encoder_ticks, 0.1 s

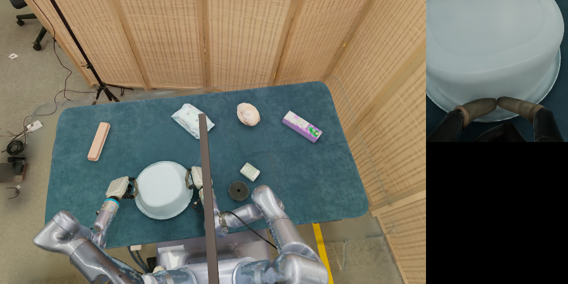R joints 74 -123 23 -76 -12 78 -27, 394 88 43, 2 64 -77, 100 -1 2, 0, tips 7 103 104, -4 109 139, -13 81 90, -30 76 87, -48 78 84. L joints -43 -77 20 -85 54 64 -20, 378 299 43, 3 -65 -76, 100 4 1, 0, tips 2 98 106, 22 107 135, 29 76 97, 41 77 77, 57 76 69. Camera 19 -9 1231, 42 -3 -91, -9 -100 -1
2889,648,2314,1184,1917,2931,1735,0,7,103,104,-4,109,139,-13,81,90,-30,76,87,-48,78,84,1555,1170,2279,1085,2664,2772,1818,0,2,98,106,22,107,135,29,76,97,41,77,77,57,76,69

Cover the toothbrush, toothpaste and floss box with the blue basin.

2916,644,2298,1189,1927,2917,1756,0,7,103,104,-4,108,139,-13,81,90,-30,76,87,-48,78,84,1552,1154,2274,1091,2676,2778,1812,0,2,98,106,22,106,135,29,76,97,41,77,77,57,76,69
